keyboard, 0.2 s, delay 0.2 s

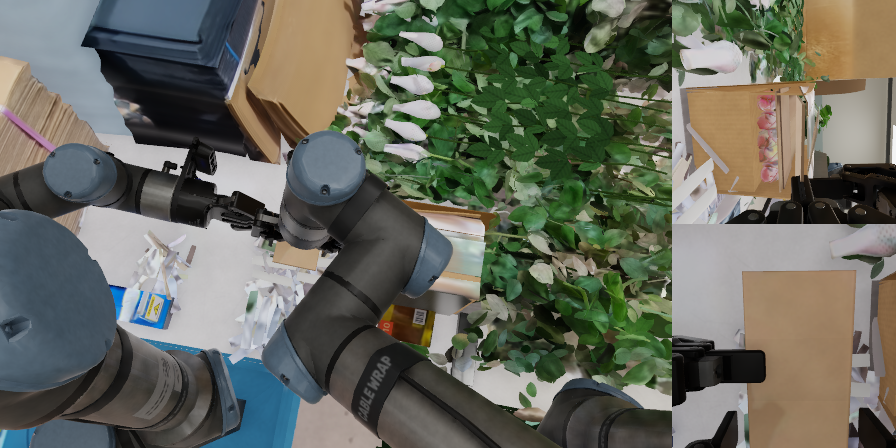R -61 736 218, -17 99 2, 97 17 -17, 82. L -89 742 260, 97 17 -17, 17 -99 -3, 2. Camera 899, 0 95 33, 100 0 0

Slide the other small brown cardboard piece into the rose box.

R> d18 r30 s7 k1 l4 L> d14 f5 s2 x2
